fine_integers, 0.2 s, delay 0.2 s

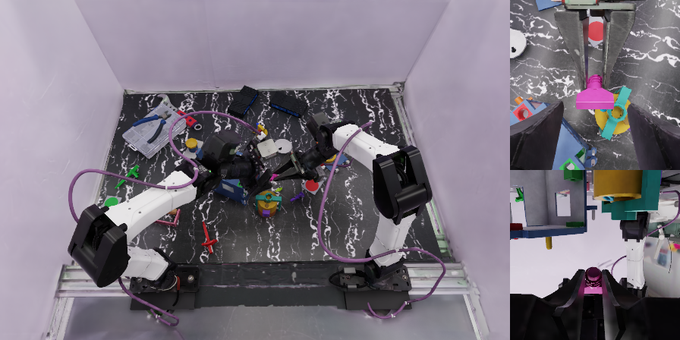R 265 -28 152, -28 75 -60, -94 -34 1, 16. L 252 7 184, 30 -81 -51, -94 -35 0, 61. Camera -178 29 962, 50 1 -87, -1 -100 -1
26528,-2814,15242,-19956,14006,9989,1594,25199,745,18426,19125,-13279,10822,6062

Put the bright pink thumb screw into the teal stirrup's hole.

26536,-2828,15209,-19981,14025,9957,0,25509,120,18485,19054,-13249,10952,5984
